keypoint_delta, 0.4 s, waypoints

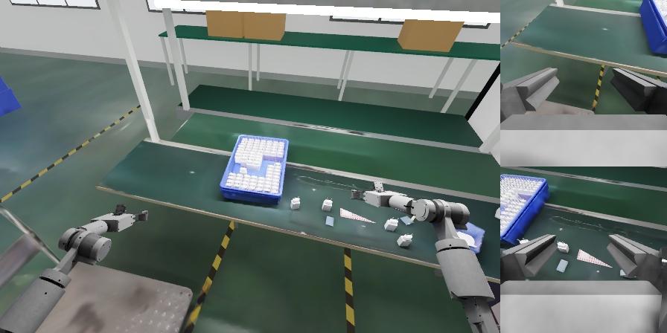R 458 734 640, 2 66 75, 100 -1 -1, 74. L -471 794 587, 1 67 74, 100 0 -2, 74. Base. Camera 956, 0 68 74, 100 0 0

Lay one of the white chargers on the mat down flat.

R500500500500500500500500500 L500500500 B518493516
